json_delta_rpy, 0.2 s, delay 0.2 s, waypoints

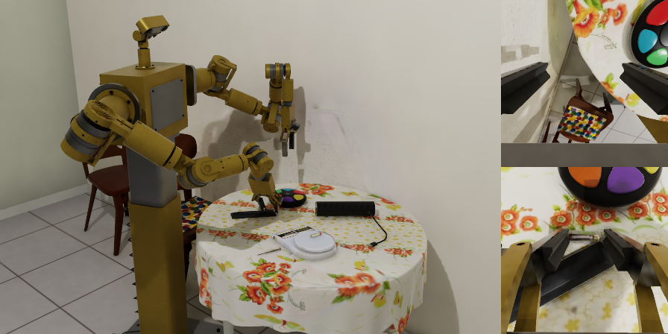R 373 169 15, 1 57 -82, 100 -1 0, 48. L 356 487 143, 3 2 -100, -1 -100 -2, 91. Camera 929 -1620 875, -32 88 -34, 94 34 0

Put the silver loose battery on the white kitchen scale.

{"right": {"position": {"x": 0.2, "y": 0.3, "z": 1.3}, "rotation": {"roll": -0.2, "pitch": -0.1, "yaw": 0.1}, "grip": 0.36}, "left": {"position": {"x": 0.1, "y": -0.1, "z": 0.1}, "rotation": {"roll": 0.0, "pitch": 0.0, "yaw": -0.1}}}
